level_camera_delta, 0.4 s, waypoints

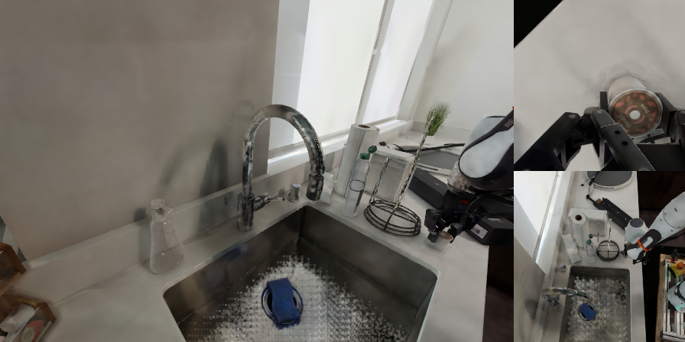R 546 402 457, 0 100 0, -100 0 -3, 47. Camera 434, 2 42 91, 100 -5 0

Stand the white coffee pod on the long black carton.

R510460500500499500459
